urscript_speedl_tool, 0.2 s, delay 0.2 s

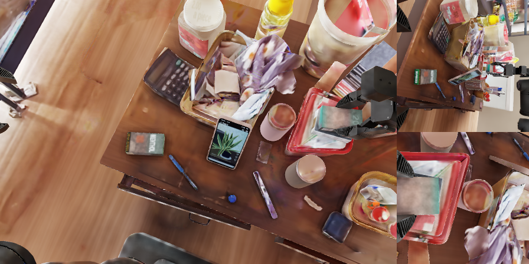R 322 707 234, -42 91 6, 13 0 99, 48. L -372 646 247, 94 34 -2, -2 0 -100, 94. Camera 851, 0 96 28, 100 0 0

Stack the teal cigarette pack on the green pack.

speedl(in_tool([0.037, -0.001, -0.087, 0.00, 0.00, 0.00]), a=5) # right
rq_move(139) # right
speedl(in_tool([0.000, 0.000, 0.000, 0.00, 0.00, 0.00]), a=5) # left
rq_move(0) # left
